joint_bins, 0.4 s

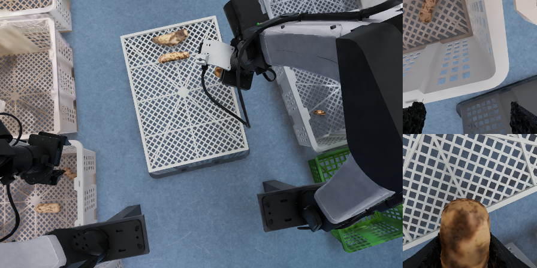R joints 13 116 57 -21 -8 -54, 337 -126 245, 13 17 -98, 92 -38 5, 34. L joints 29 107 34 -17 3 -41, 201 329 218, 2 -6 -100, 93 -35 4, 70. Camera 143 -17 862, 9 -2 -100, -17 -98 1

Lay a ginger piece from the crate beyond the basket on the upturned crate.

153 143 148 121 127 118 0 181 152 118 164 137 196 192
